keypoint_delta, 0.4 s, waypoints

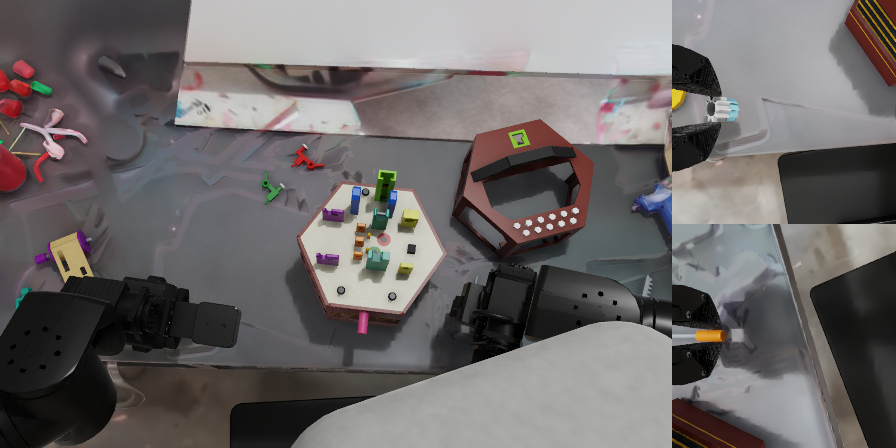R 212 902 143, 3 99 11, -95 0 30, 11. L -228 833 128, 5 99 10, -15 11 -98, 25. Camera 914, 0 95 31, 100 0 0

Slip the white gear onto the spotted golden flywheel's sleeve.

R500500500489500503511500496 L467505519412480556417487502
